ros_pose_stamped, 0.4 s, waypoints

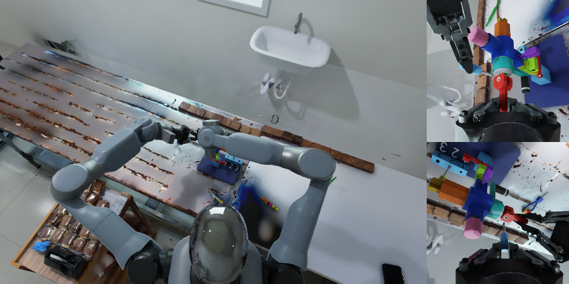R 589 76 270, 65 12 -75, -14 99 3, 12. L 602 113 194, 37 -68 -63, -67 28 -69, 14. Camera -125 12 1229, 56 2 -83, 7 -100 2
right_pose: {position: {x: 0.5893, y: 0.0762, z: 0.2701}, orientation: {x: -0.060, y: 0.933, z: 0.040, w: 0.354}}
right_gripper: {position: 0.0122}
left_pose: {position: {x: 0.6025, y: 0.1134, z: 0.1944}, orientation: {x: -0.423, y: 0.799, z: -0.428, w: 0.007}}
left_gripper: {position: 0.0138}

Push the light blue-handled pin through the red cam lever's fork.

right_pose: {position: {x: 0.5894, y: 0.0761, z: 0.2701}, orientation: {x: -0.060, y: 0.932, z: 0.039, w: 0.354}}
right_gripper: {position: 0.0000}
left_pose: {position: {x: 0.6003, y: 0.1079, z: 0.1938}, orientation: {x: -0.422, y: 0.799, z: -0.428, w: 0.007}}
left_gripper: {position: 0.0000}
